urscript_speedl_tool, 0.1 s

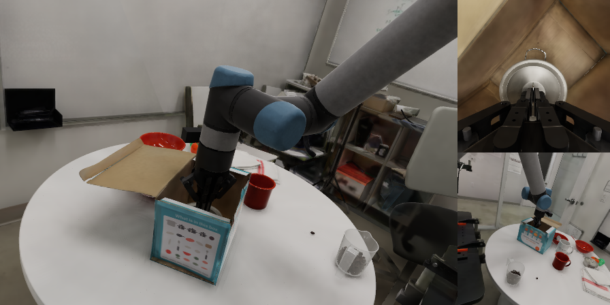R 29 390 568, -1 100 0, 87 0 49, 3. Camera 506, 9 40 91, 98 -22 0

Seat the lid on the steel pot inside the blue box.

speedl(in_tool([-0.002, 0.000, 0.015, 0.00, 0.00, 0.00]), a=5)
rq_move(255)
